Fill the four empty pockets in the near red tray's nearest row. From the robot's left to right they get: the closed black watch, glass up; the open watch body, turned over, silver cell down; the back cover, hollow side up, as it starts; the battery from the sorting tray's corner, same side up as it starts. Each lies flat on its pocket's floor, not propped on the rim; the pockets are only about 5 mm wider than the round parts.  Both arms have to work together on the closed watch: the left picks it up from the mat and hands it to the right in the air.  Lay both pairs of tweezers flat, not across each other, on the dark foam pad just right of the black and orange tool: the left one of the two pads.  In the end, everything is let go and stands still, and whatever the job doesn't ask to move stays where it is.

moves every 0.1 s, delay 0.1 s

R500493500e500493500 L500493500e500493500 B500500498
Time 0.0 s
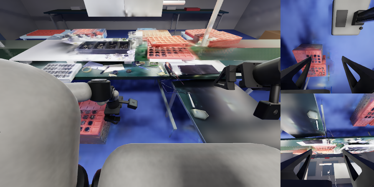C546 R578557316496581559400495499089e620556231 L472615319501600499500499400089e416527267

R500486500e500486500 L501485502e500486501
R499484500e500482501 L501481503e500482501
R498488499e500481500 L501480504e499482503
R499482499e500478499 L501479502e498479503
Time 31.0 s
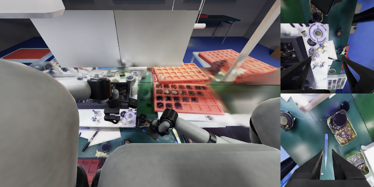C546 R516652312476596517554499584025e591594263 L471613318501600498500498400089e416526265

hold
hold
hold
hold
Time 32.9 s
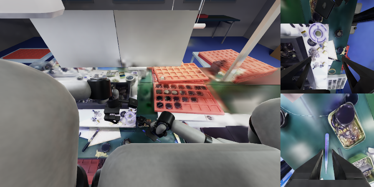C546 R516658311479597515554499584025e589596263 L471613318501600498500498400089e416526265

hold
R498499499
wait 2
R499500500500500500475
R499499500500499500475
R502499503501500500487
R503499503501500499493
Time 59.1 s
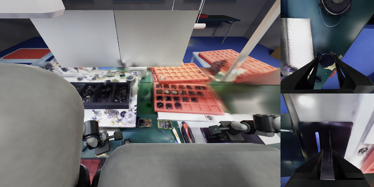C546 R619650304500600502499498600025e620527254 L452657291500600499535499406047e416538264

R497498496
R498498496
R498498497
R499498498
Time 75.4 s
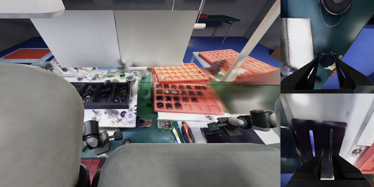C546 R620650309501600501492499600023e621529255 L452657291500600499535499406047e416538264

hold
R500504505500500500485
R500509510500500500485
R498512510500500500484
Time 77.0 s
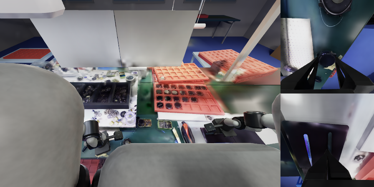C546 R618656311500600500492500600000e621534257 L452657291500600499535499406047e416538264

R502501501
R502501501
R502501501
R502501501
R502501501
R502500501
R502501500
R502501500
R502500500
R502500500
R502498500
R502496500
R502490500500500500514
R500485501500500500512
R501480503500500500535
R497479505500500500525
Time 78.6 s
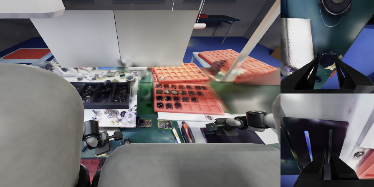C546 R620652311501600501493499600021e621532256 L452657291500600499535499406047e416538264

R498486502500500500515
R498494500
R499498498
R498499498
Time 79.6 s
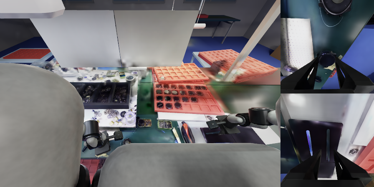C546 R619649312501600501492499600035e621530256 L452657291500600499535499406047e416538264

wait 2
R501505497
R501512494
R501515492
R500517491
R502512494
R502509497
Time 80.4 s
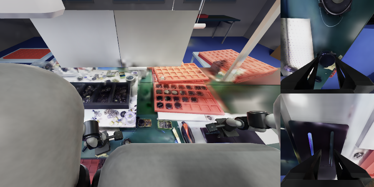C546 R618654309500600500492500600035e621532256 L452657291500600499535499406047e416538264

R502506499
R502506499
R503504498
R503503498
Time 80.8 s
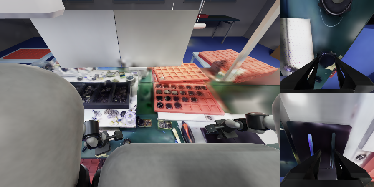C546 R618655308500600500492500600035e621533256 L452657291500600499535499406047e416538264

R503502497
R503502497
R502502497
R501502497
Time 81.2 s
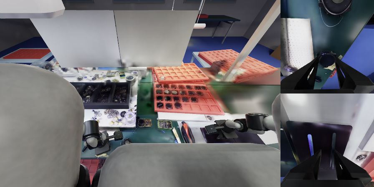C546 R618655308500600501492499600035e621533256 L452657291500600499535499406047e416538264

R502502497
R503502497
R503502497
R502502497
R501502498
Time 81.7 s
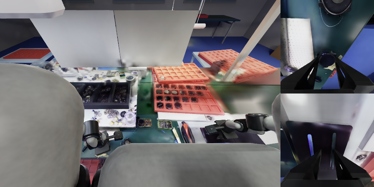C546 R618655308500600501492499600036e621533256 L452657291500600499535499406047e416538264

R501501498
R501501498
R501501498
R501501498
R501501498
R501501498
R501501498
R501501498
R501501497
R501501496
R501501496
R501501495
R501501494
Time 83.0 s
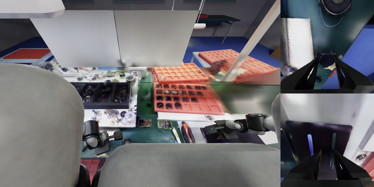C546 R618655308500600502492498600036e621533256 L452657291500600499535499406047e416538264

R501501494
R501501494
R501501495
R501501495
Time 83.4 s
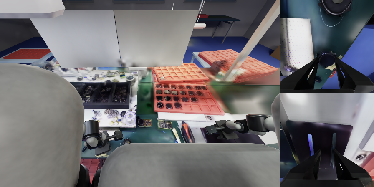C546 R619655308500600502492498600036e621533256 L452657291500600499535499406047e416538264

R501501495
R501501495
R500501496
R500500497
R500500497
R500500497
R500500497
R500500498
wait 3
R500501497
R500501496
R500501495
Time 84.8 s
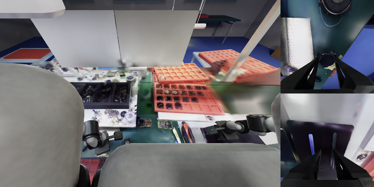C546 R619655307500600502492498600037e621532256 L452657291500600499535499406047e416538264

R500501495
R500501495
R499501496
R499501497
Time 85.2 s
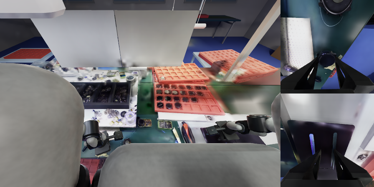C546 R619655307500600502492498600037e621532256 L452657291500600499535499406047e416538264

R499501497
R499501497
R499501497
R499501497
R499501498
R499501498
R499501498
R499501498
R499501498
R499501498
R499500498
R499499498
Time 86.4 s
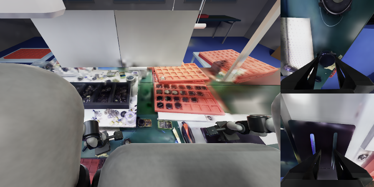C546 R619655306500600502492498600037e621532255 L452657291500600499535499406047e416538264

R499496499
R499494500
R499484507
R500473520
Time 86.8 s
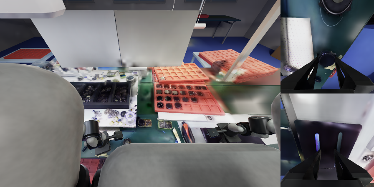C546 R620655301501600496493504600037e621530255 L452657291500600499535499406047e416538264

R499475526505499501500
R499484522505499501500
R497490517504499501500
R496491516504499501500
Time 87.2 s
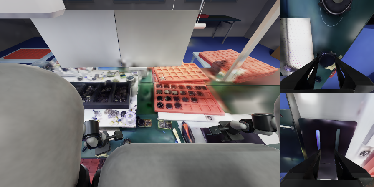C546 R621651304501600497494503600037e621528254 L452657291500600499535499406047e416538264

R497492516504499501500
R497492516504499501500
R497493514504499501500
R498494509
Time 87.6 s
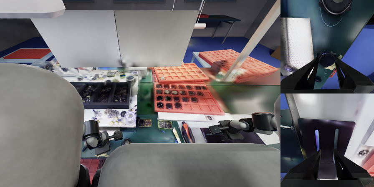C546 R621650306501600498494502600037e621528254 L452657291500600499535499406047e416538264

R498497505
R498498503
R499499503
hold
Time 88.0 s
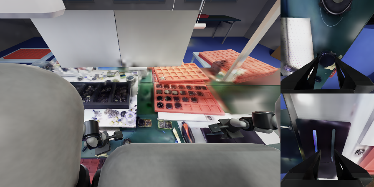C546 R620650307501600500493501600037e621528254 L452657291500600499535499406047e416538264

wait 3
L500495500
L501490500
R500494499 L503478502500500499490
R500489500 L501469501500500498490
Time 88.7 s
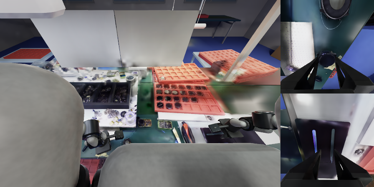C546 R620649307500600500493500600037e621527253 L454654292501600500534499406047e416534262

R496479501 L505459505501500493490
R495473500502500500500 L511452509503500489490
R480472504507501501506 L519445516505500483490
R470476507512503501506 L524442518505500478490
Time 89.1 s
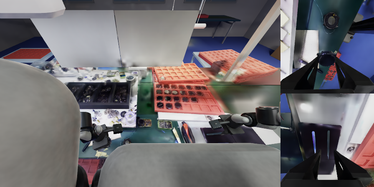C546 R613639310498600508493491599040e620522251 L461634295521598502533495406047e415521252

R456480514518504502508 L525445522505499476490
R449482518521504503505 L526448526505499476490
R446484518521504503507 L530461534505500477490
R446484518520503503505 L535472539504500476490
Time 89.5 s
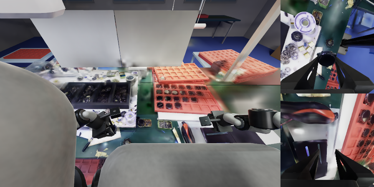C546 R595632317494594534498466594047e620521249 L470617304549587509533491406047e416515246

R442484519521503503507 L537485546504501476490
R441484518521503503505 L542492546503502475490
R441486517521503504507 L544497546501501475490
R440487515520502504505 L545497547501501475490
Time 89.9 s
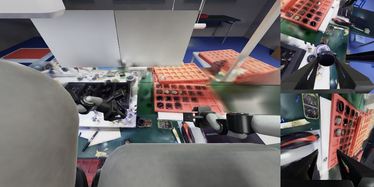C546 R572624327492578563504438578055e620531255 L485612325574565514529487405047e416523258

R439487515520502504507 L545500546501502474490
R437487515520502505505 L545503546501502474490
R437486516521502505507 L545507545501501475490
R438485517521503505505 L547507545501501475490
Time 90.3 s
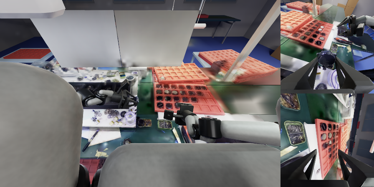C546 R548617335490554584509417554063e615554264 L500612345592537515523481405047e420543273

R439488513519503505507 L546507543500502480490
R438489513519503505505 L544506541500502486490
R449490518517503504500 L534502530500501492490
R456493519514503504500 L524500521500501496490
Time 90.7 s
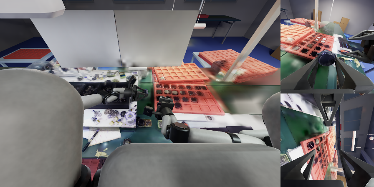C546 R523611342488528595517406529069e601579268 L516613362598516515518478404047e430560284

R476497522509502501500 L513502507
R488500523504502501500 L502502504
R495504517e489512496 L499501499
R497505512e492512491 L498501499
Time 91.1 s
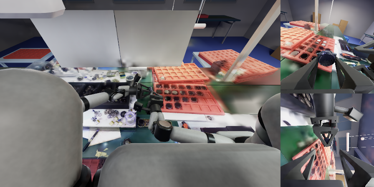C546 R518609351491517598519403518069e591589270 L519613364598515513516478404047e435563287

R497507501 L499501499
R499507498
R500504499
R500503499
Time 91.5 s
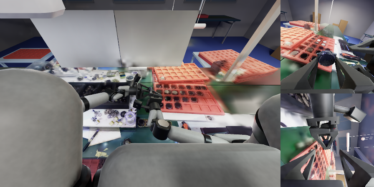C546 R517610352491518598520404519069e590591269 L519614364598515513516478404047e435563287

R500504499
R500504499
R500503499
hold
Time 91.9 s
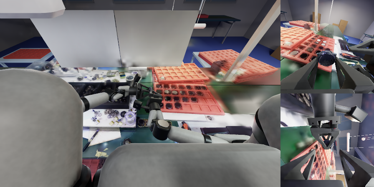C546 R517611352491519598519404520069e590591269 L519614364598515513516478404047e435564287

hold
hold
R501500502499500499500
R501500504
R503500510499500498500
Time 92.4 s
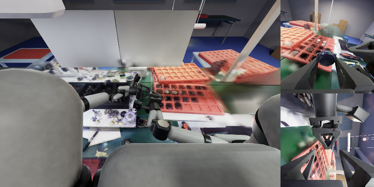C546 R517612352491520598518404521069e590591269 L519614364598515513516478404047e435564287

R504499515e497504497
R503499519499500499500e495507496
R500502516
R497506513
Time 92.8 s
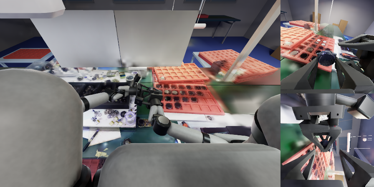C546 R518612358491521597517404523069e588592269 L519614364598515513516478404047e435564287

R499503517
R499501515
R498500512e492506499
R499498508e493506497
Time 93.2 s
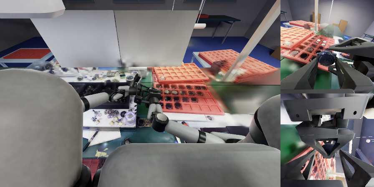C546 R518613364491522597516404523069e586594270 L519614364598515513516478404047e435564287

R499500504
R498503500499500500468
R499501500500500500468
R499499500500500500481
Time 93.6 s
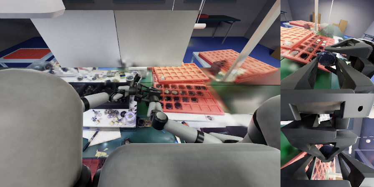C546 R518614365492522597517404523047e585595269 L519614364598515513516478404047e435564287

R499498500500500500492
R500498500501500500491
R500498500500500500491
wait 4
L500500500500500500514
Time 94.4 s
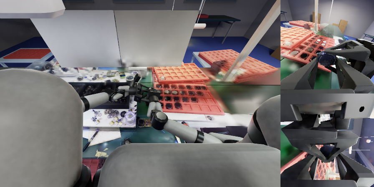C546 R518614365492522597517404523047e585595269 L519614364598515513516478404047e435564287

L500500500500500500510
L500500500500500500508
hold
hold
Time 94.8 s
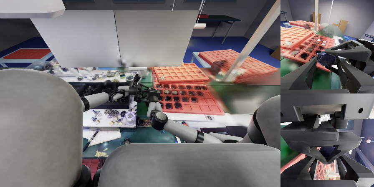C546 R517614365491522597517404523047e585595269 L519614364598515513516478404056e434563287

hold
R504500501 L496498500
R507500501 L492497499
R514503502500501501490 L483496497
R519502503501501503490 L476494495
R525505501500503508490 L473492484
R528508498499505512490e503514470 L471491474
